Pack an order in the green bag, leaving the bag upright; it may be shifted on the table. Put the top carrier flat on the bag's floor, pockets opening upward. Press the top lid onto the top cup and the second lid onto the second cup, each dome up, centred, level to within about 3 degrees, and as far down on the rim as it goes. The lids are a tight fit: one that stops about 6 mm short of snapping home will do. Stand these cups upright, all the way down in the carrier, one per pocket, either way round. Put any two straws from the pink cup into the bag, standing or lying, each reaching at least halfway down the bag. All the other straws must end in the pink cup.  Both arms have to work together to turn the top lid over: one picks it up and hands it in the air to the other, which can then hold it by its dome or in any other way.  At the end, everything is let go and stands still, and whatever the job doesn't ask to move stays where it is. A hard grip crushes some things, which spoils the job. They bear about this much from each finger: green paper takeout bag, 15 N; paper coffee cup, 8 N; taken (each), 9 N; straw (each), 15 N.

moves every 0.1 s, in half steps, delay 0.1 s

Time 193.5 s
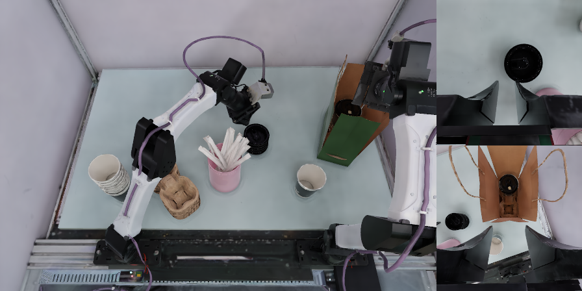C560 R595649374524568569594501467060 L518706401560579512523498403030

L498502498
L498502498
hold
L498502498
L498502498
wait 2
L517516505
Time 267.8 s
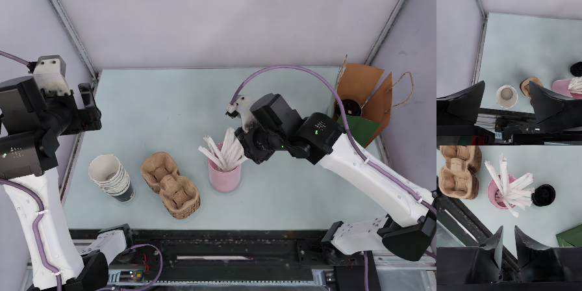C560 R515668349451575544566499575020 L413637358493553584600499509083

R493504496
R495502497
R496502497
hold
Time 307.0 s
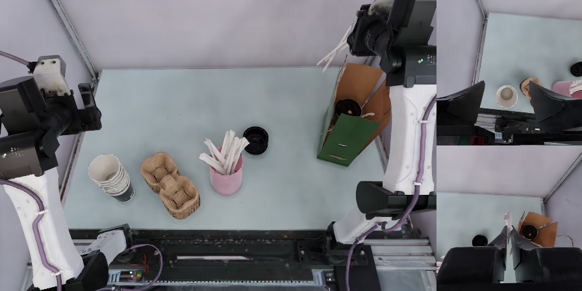C560 R576619397492536593600502508006 L413637358493553584600499509083

R449502437503462496500
R447512437501460496500
R450516443498462498500
R448514435498460498500
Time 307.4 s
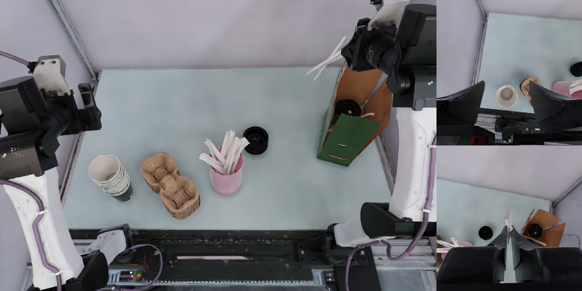C560 R570618386477535591597502524006 L413637358493553584600499509083

R445512428498460498500
R450520431495462497500
R448526424493460496500
R444530422491458496500
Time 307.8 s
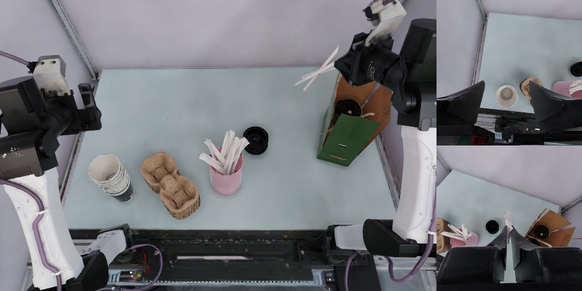C560 R563617377462532587592500540006 L413637358493553584600499509083

R449534429489462496500
R441536425489456496500
R435536424487452495500
R445536438486458497500
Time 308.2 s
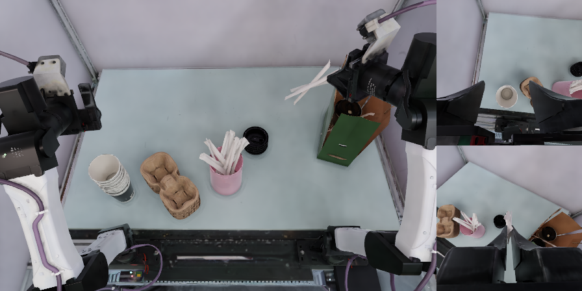C560 R557619366449533580584499554006 L413637358493553584600499509083

R441538439486454497500
R438540441484450497500
R432544440483442495500
R430542441483440495500
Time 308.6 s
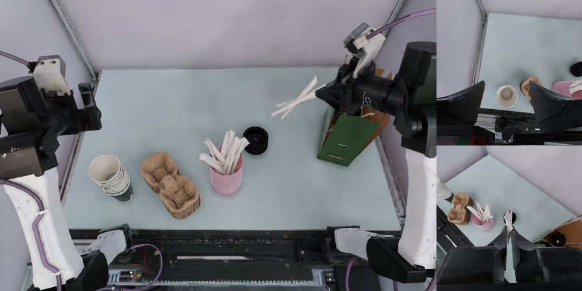C560 R550621358435536567572499570006 L413637358493553584600499509083

R431542448483438495500
R430538452483438495500
R431544458485440495500
R434548463487444495500
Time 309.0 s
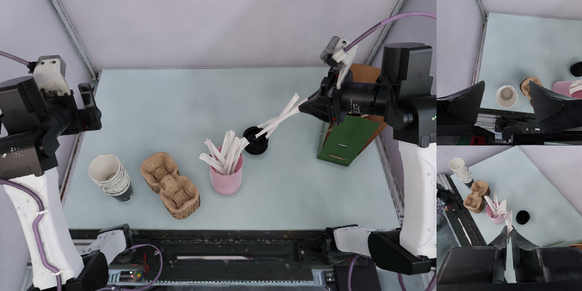C560 R540626353421541546551501586006 L413637358493553584600499509083

R451542468489458496500
R461546480489468496500
R467548489489476496500
R469552494489480496500
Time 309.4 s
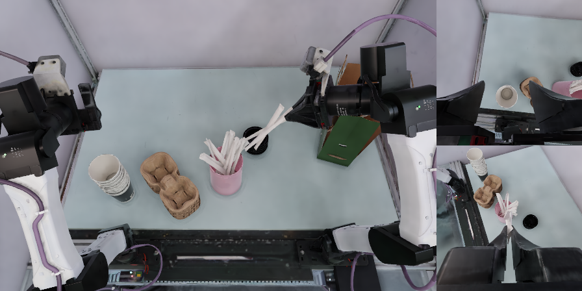C560 R533630350415543531534501594006 L413637358493553584600499509083

R474538497490484498500
R478528500494486499500
R481520502498488500500
R479526502496486499500
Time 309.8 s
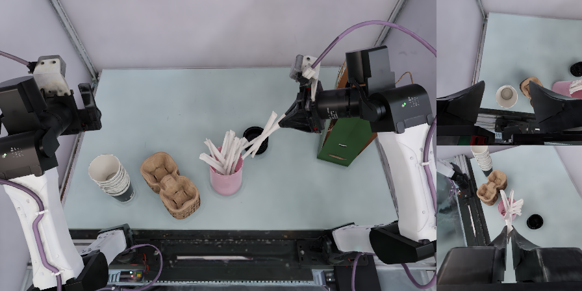C560 R531635350415546525530503595006 L413637358493553584600499509083

R479528502494488499500
R480526500494488499500
R479526502494488499500
R482524500494488499500
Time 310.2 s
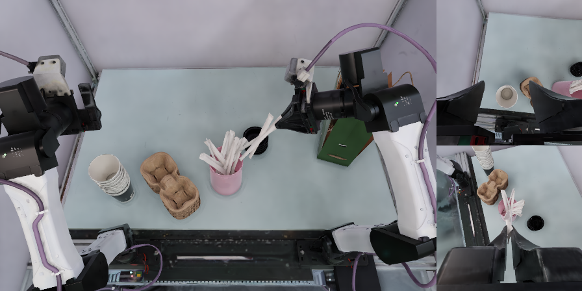C560 R529637350414546522527503596006 L413637358493553584600499509083

R484520501494490501500
R486518499494492501500
R488516500494492501500
R489512496494492501500
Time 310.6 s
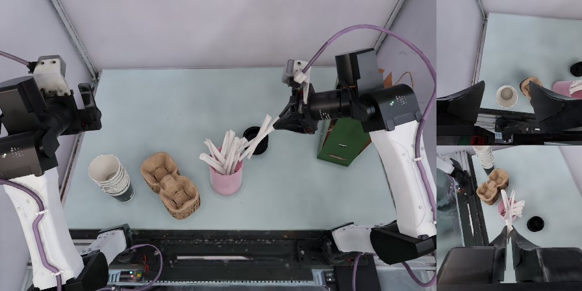C560 R528639351414546521526503597006 L413637358493553584600499509083

R489510496494492501500
R489512494494492501500
R491510496494494501500
R495510497494496501500
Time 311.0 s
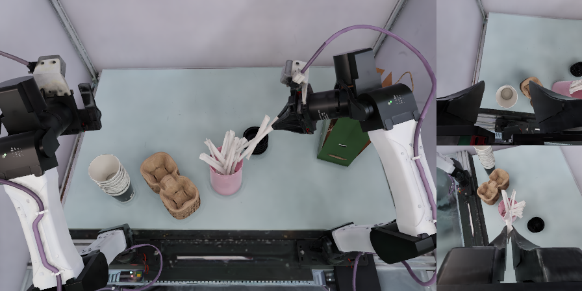C560 R527639351414546520524503597006 L413637358493553584600499509083

R496506497
R499504496
R501502496
hold
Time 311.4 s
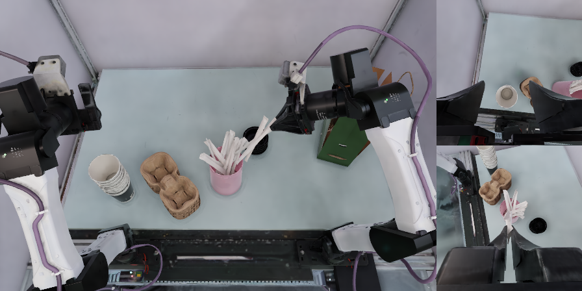C560 R527640351413546518522505597006 L413637358493553584600499509083

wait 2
R482502500501494494500
R463502503502490492500
R446502506502486488500
R444500513505488485500
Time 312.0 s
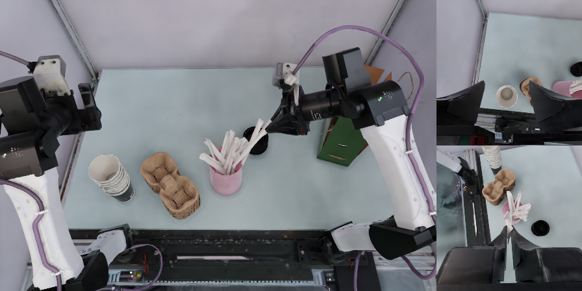C560 R522641349413547512516506598006 L413637358493553584600499509083

R456506518507488485500
R464514517509488485500
R481530515507484485500
R489538514507482487500
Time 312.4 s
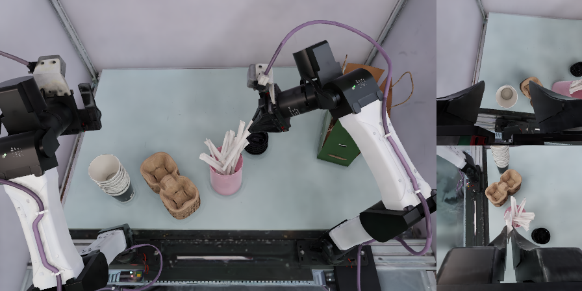C560 R513643351414552502506505600006 L413637358493553584600499509083

R494542511509478487500
R494544509508474489500
R491546502508470489500
R488550498506468491500
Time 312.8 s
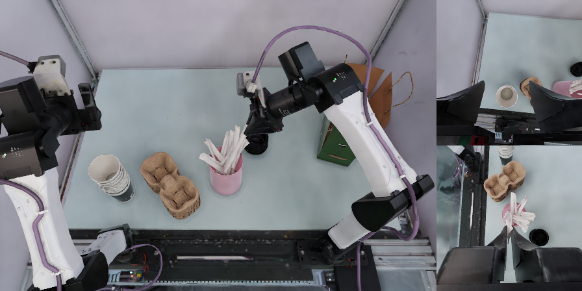C560 R511651353418557495496504600006 L413637358493553584600499509083

R487552495505470493500
R487552493504474493500
R487556491503482495500
R487560491501488494500
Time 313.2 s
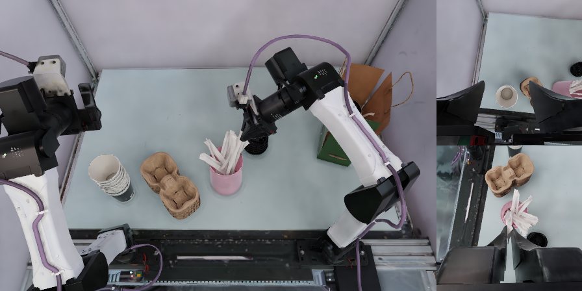C560 R509659353422561485483502598006 L413637358493553584600499509083

R487564495501492494500
R485554503507496497500
R491530506508498500500
R493526507511500498500
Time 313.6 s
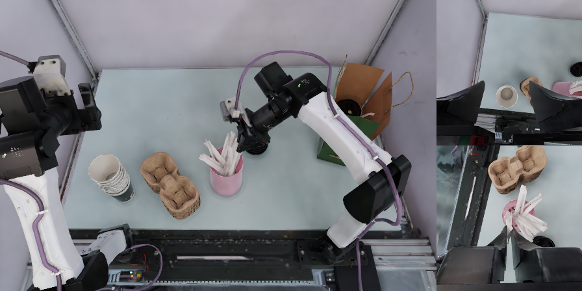C560 R507671351425563478477507597006 L413637358493553584600499509083

R495518507511500498500
R495524505511502498500
R499512506511502498500
R500510508511504498500
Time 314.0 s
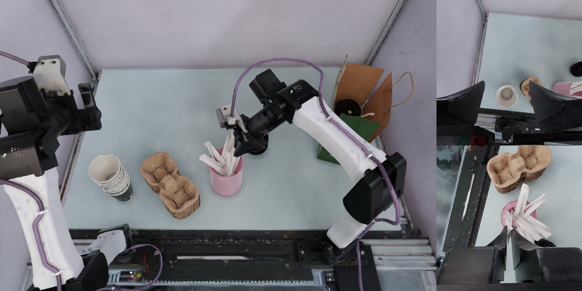C560 R505676351426564477475507597006 L413637358493553584600499509083

R500502508511504498500
R501506506511504498500
R501506506509504498500
R501506506509504498500
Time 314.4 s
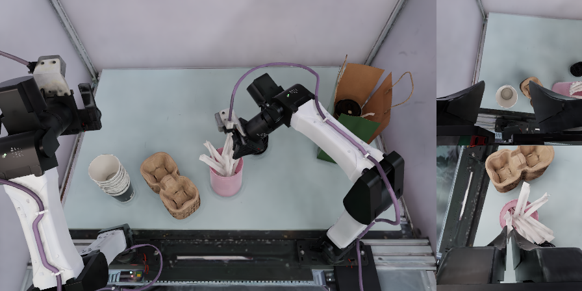C560 R505679351427564477475506597006 L413637358493553584600499509083

R501504506511504498500
R503502507509504498500
R503496507509504498500
R504488509508504500500
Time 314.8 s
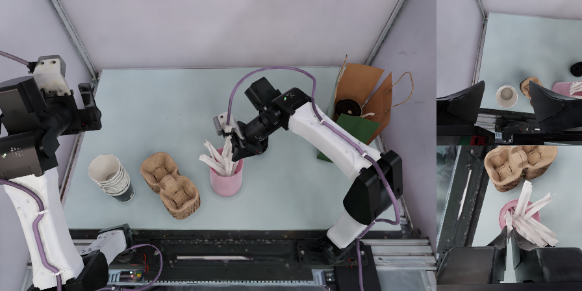C560 R504682351428565477474506596006 L413637358493553584600499509083

R505488507508506500500
R505488507508506500500
R505488507508506500500
R505488505506504499500
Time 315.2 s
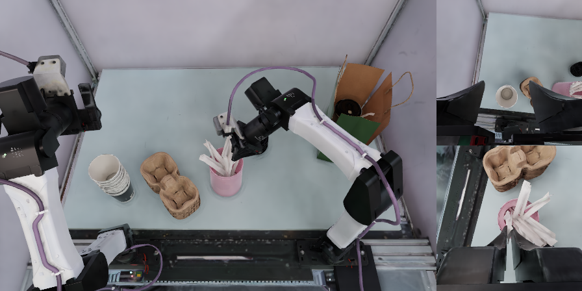C560 R504682351427565478475504597006 L413637358493553584600499509083

R504490503
R502496502
hold
hold
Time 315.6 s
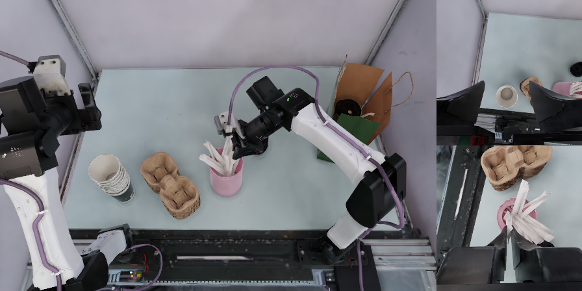C560 R505680352427566481476502597006 L413637358493553584600499509083

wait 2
R499498504
R498498510
R497498514
R497500518
R496506520
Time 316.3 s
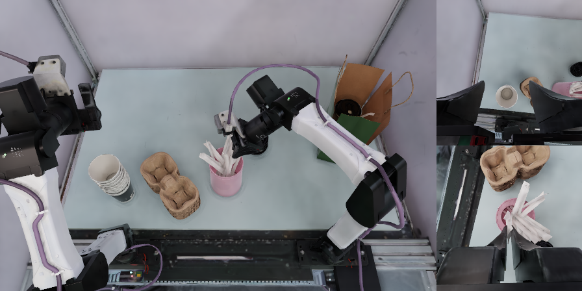C560 R504679352427566482476500597006 L413637358493553584600499509083

R496512520
R497512516
R500510512
R502510509
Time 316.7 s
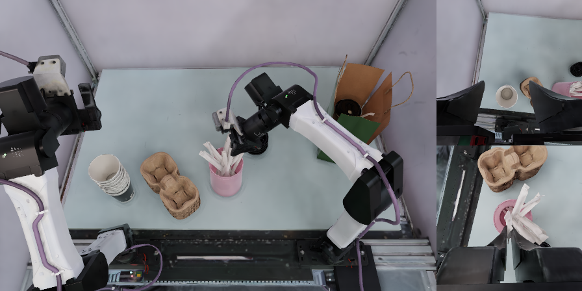C560 R503679354427566482476501597006 L413637358493553584600499509083

R502508509
R502510509
R503508507
R503508505
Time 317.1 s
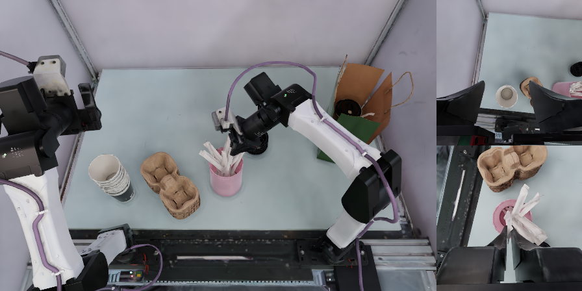C560 R503680354427566481476501597006 L413637358493553584600499509083

R504502503
hold
hold
hold
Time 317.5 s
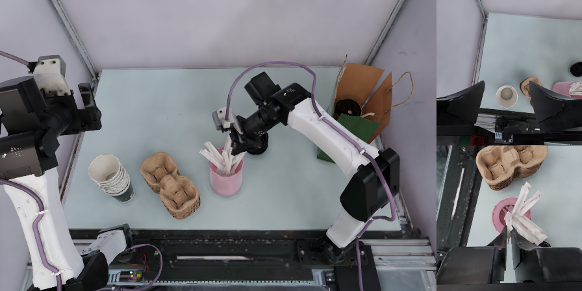C560 R504681355428567481476502597006 L413637358493553584600499509083

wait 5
R498502487504502501500
R499504475510502502500
R499508465516502501500
R500504459522504502500
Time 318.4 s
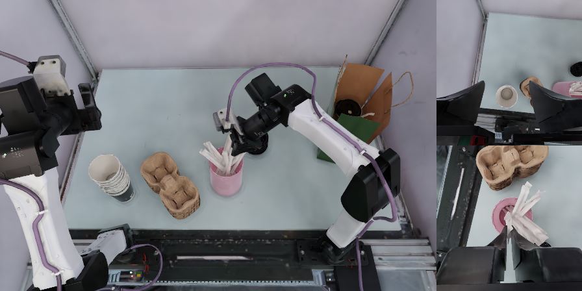C560 R504682354428566481476502597006 L413637358493553584600499509083

R495494473520504502515
R496492491516506501515
R497498505511508498512
R501508506507508495500
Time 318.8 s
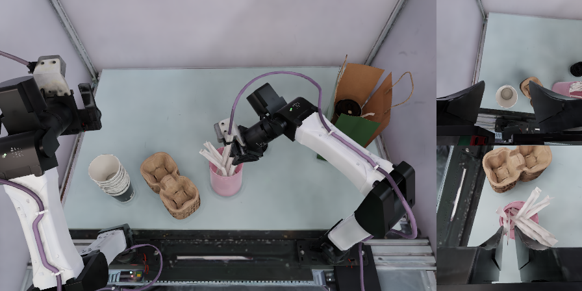C560 R504680349426565484475494597020 L413637358493553584600499509083

R502508502505506495500
R502508500505506497500
R502506498503504496500
hold
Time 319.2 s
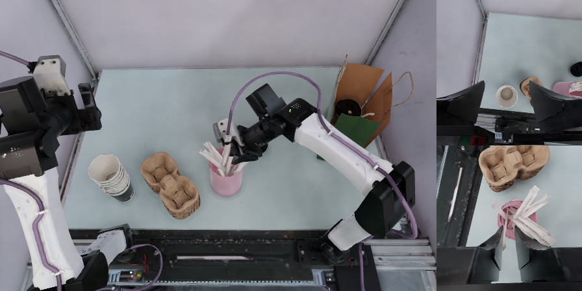C560 R503682350427567487477494597020 L413637358493553584600499509083

R502496500
R506474499
R511454498
R517440495498512500500
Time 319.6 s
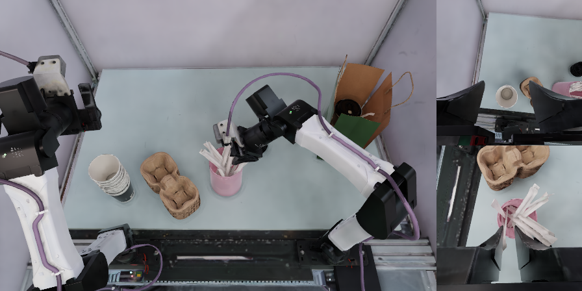C560 R504681350427567488478493597020 L413637358493553584600499509083

R524432494496524499500
R529454489493538495500
R531468488489548494500
R526482491487552491500
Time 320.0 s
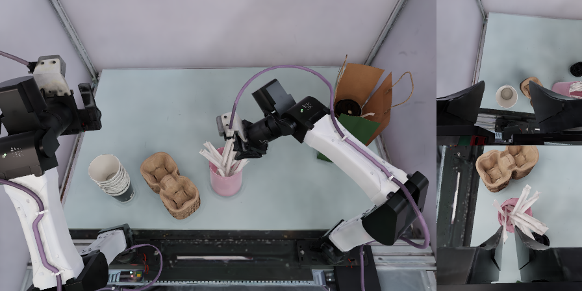C560 R506672349426567497488491599020 L413637358493553584600499509083

R522494492487556491500
R518502500487558491500
R518504503487558491500
R519498508489560494500
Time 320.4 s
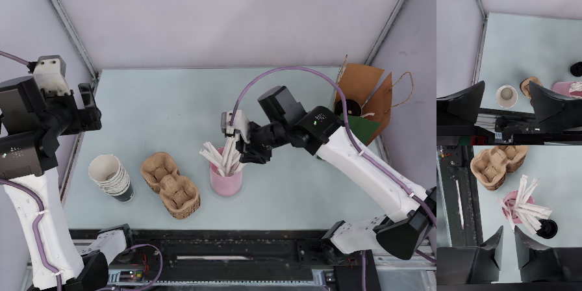C560 R510670346429570511512496599020 L413637358493553584600499509083

R518496510491560494500
R519496508493558495500
R519498508493558495500
R516500509495546495500
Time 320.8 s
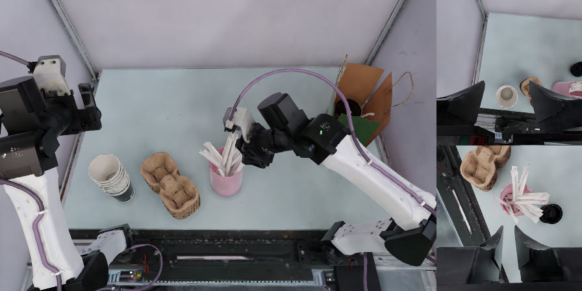C560 R512668344436572526536499593020 L413637358493553584600499509083

R518502510493546495500
R521502508493546493500
R519502506493540493500
R518500503495528493500
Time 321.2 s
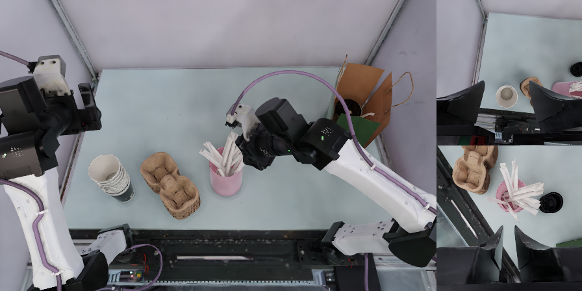C560 R514668344443574536554501584020 L413637358493553584600499509083

R513496507499518496500
R511492508501512496500
R507492507500506498500
R505492505
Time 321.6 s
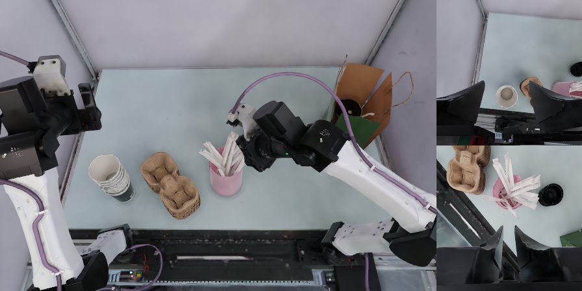C560 R515669344447575540561502579020 L413637358493553584600499509083

R503492505
R501496504
R501500504
R499504504
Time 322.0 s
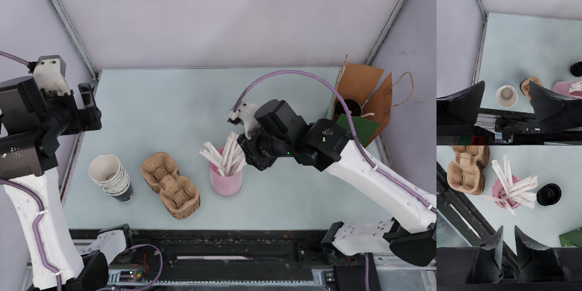C560 R515667344447575541562501578020 L413637358493553584600499509083

R499506504
R497506504
R498504502
hold
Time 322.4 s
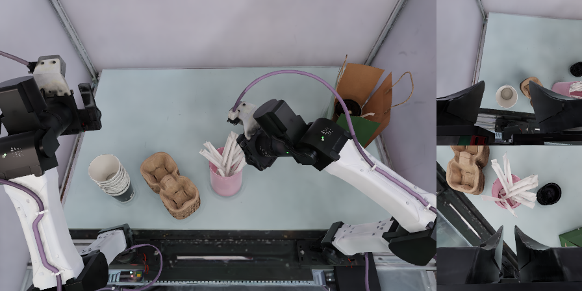C560 R515668344448575540562501578020 L413637358493553584600499509083

hold
hold
R479520492507502495500
R458538484514506491500
R456544483514506489500
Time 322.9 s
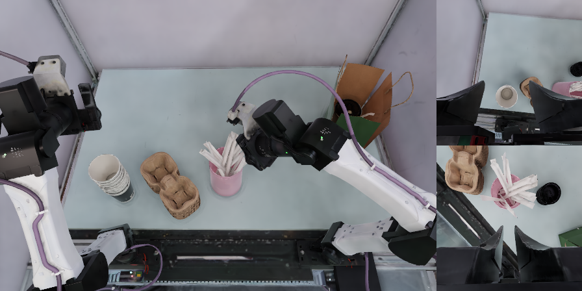C560 R515668344449576541562499578020 L413637358493553584600499509083

R450556486517510487500
R455552499518516489500
R457546502520518492500
R465534499515514495500
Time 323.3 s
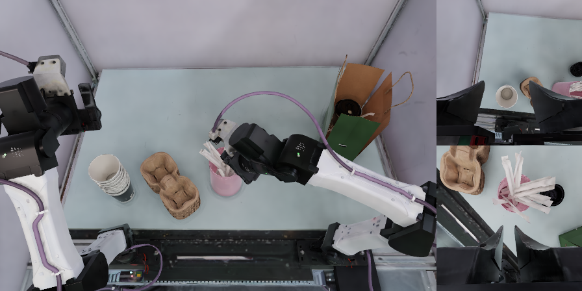C560 R507675339455577546561489578020 L413637358493553584600499509083

R476532509513514498500
R485530513510512500500
R486534511508510500500
R484534507506506499500
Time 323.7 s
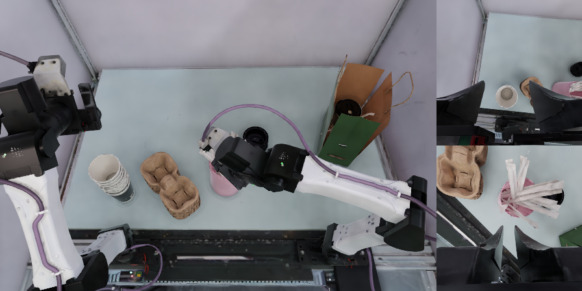C560 R504679339459575551564484575020 L413637358493553584600499509083

R484530507506504499500
R487528506506504499500
R487528506506504499500
R487528504506504499500
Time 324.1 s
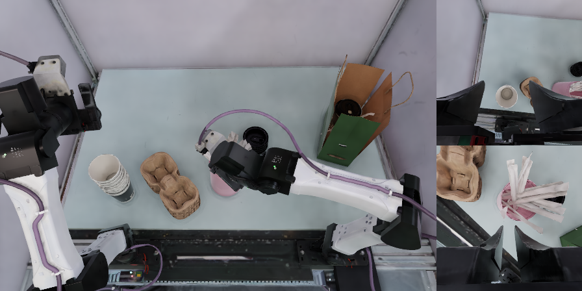C560 R502682340460575553565482574020 L413637358493553584600499509083

R489526502504504499500
R493520503
R496516501
R498514502
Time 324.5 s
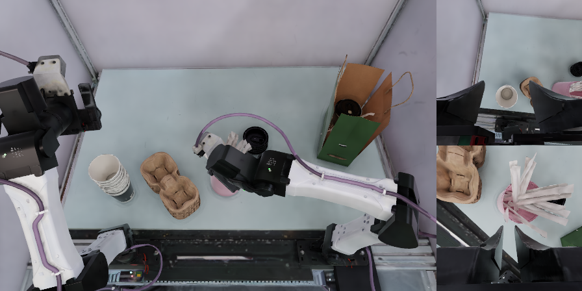C560 R501684340461574554565481574020 L413637358493553584600499509083

R500514500
R500514500
R500512500
R498504500
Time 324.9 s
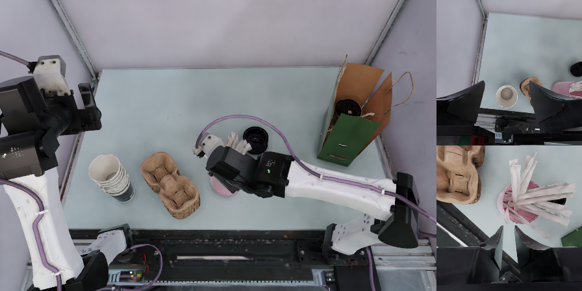C560 R501686340461574555565480573020 L413637358493553584600499509083

R498500502
hold
hold
hold
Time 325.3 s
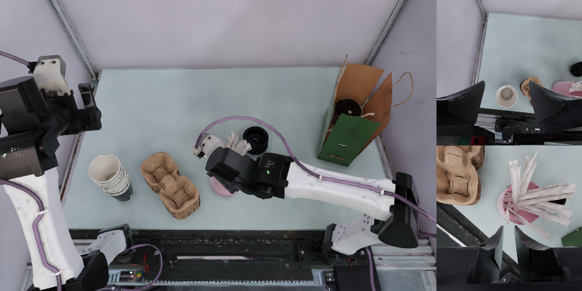C560 R500686340461573556566480572020 L413637358493553584600499509083

hold
R493502507
R487502514
R480502518
R478494520
R478482518501498506500
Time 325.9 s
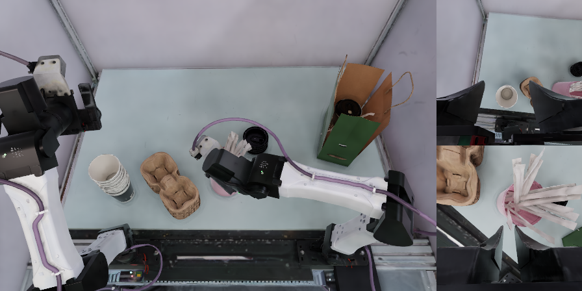C560 R499689341464575555565479573020 L413637358493553584600499509083

R478472520502498509500
R477470522502498509500
R475474522503498507500
R478478520501498504500
